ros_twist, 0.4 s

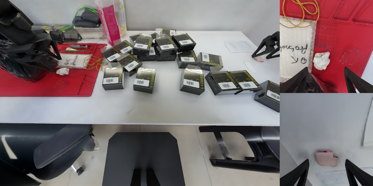R 573 -552 21, 18 0 -98, 13 99 2, 63. L 482 344 64, 2 -5 -100, -99 -10 -1, 64. Base. Camera 220 24 299, 49 0 -87, 0 -100 0

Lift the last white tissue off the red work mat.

right_twist: {linear: {x: -0.005, y: -0.003, z: 0.057}, angular: {x: -0.01, y: 0.05, z: -0.01}}
right_gripper: {position: 0.065}
left_twist: {linear: {x: 0.005, y: 0.013, z: -0.017}, angular: {x: 0.08, y: 0.00, z: 0.02}}
left_gripper: {position: 0.065}
cmd_vel: {linear: {x: 0.000, y: 0.000}, angular: {z: 0.000}}
